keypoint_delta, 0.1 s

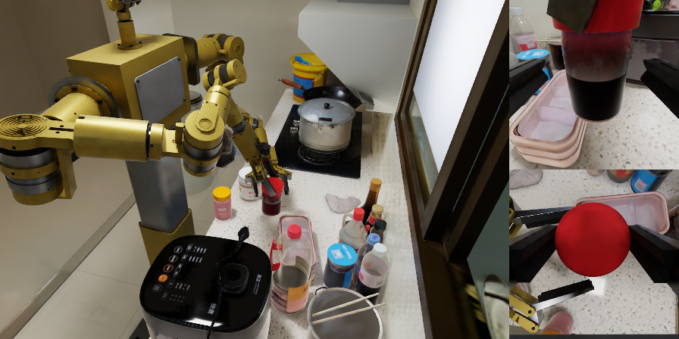R 62 644 849, 47 88 -7, -14 0 -99, 70. L 58 691 858, 11 18 -98, -99 0 -11, 91. Camera 873, 0 56 83, 100 0 0

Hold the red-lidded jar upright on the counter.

R500500500495500460506500540 L499502488501498499501498499
